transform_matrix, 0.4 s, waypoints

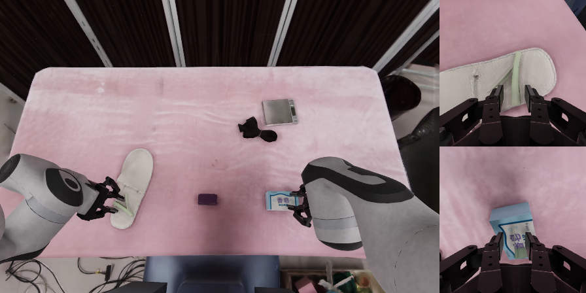R 359 -253 62, 20 36 -91, -96 27 -11, 30. L 332 304 36, -7 -35 -93, -90 44 -10, 31. Camera 223 -26 854, 36 1 -93, 4 -100 0
right matrix: -0.203 -0.958 0.201 0.359 -0.895 0.265 0.360 -0.253 -0.398 -0.107 -0.911 0.062; gripper: 0.030
left matrix: -0.440 -0.895 -0.069 0.332 -0.830 0.435 -0.348 0.304 0.342 -0.096 -0.935 0.036; gripper: 0.031

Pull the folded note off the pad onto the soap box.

right matrix: -0.201 -0.959 0.200 0.350 -0.893 0.264 0.366 -0.269 -0.403 -0.105 -0.909 0.112
left matrix: -0.438 -0.896 -0.073 0.332 -0.830 0.435 -0.349 0.319 0.345 -0.092 -0.934 0.087
